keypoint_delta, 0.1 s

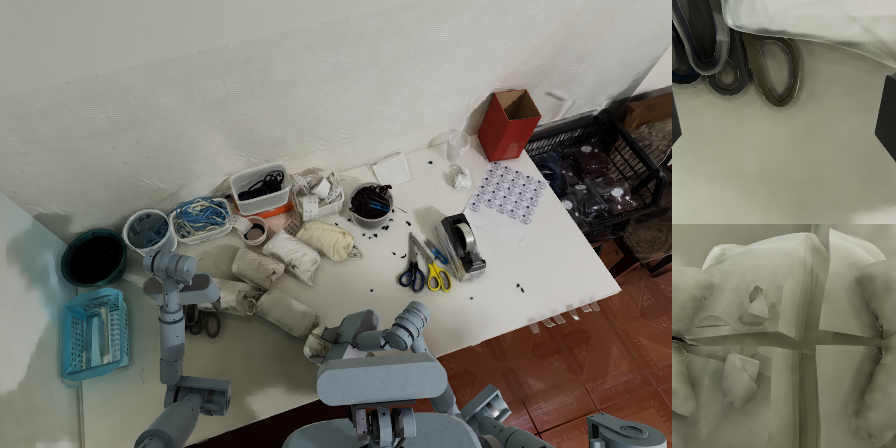R -51 1107 259, -52 84 15, 43 11 90, 65. L -380 1121 367, 3 100 0, 100 -3 7, 88. Camera 1254, -1 88 48, 100 2 0

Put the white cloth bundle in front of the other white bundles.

R466513459516504535481497461 L500501498496500500505500500
